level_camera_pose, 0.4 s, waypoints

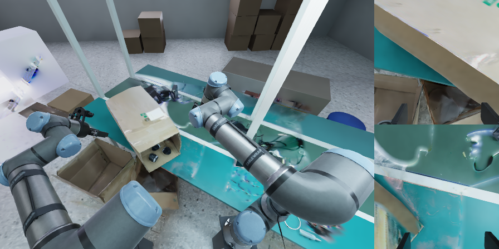R 88 655 627, -12 97 21, 95 17 -26, 88. L -474 661 520, 18 85 49, 96 -3 -29, 88. Camera 989, 0 75 66, 100 1 0
R522664407488597521595517474088 L382665380518585549596497471088

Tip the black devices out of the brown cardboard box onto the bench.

R492680431477597505585522452088 L377679392531583547586497449088
